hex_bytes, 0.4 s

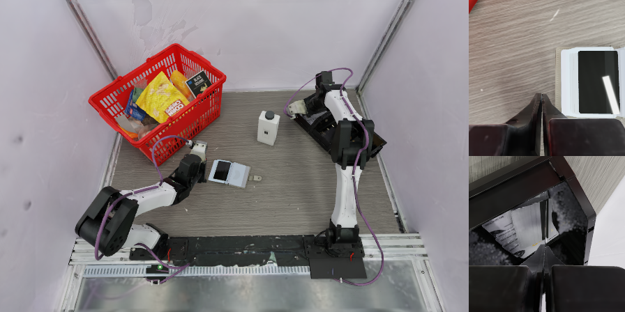R 319 885 753, -16 89 43, -30 -46 83, 0. L -158 908 470, 18 59 79, 98 0 -22, 0. Camera 952, -3 86 50, 100 3 0

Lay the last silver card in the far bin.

8017EA81580C7FB7FBD33800800800800800800FFF
